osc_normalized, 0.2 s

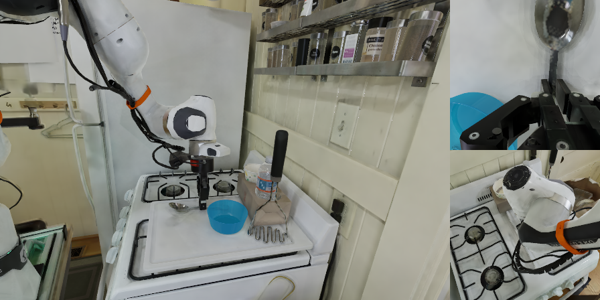R 502 47 84, -4 -19 -98, 26 95 -19, 11. Camera 259 -536 493, 45 83 -32, 89 -46 6

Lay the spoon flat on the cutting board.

[-0.002, -0.003, 0.000, -0.002, -0.006, 0.005, 0.42]
